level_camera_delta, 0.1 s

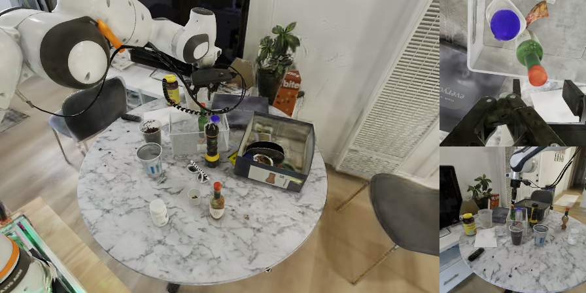R -63 546 850, -4 99 13, -96 0 -27, 51. Camera 762, 1 70 72, 100 -2 0

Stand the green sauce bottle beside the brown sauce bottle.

R498500498500500500499
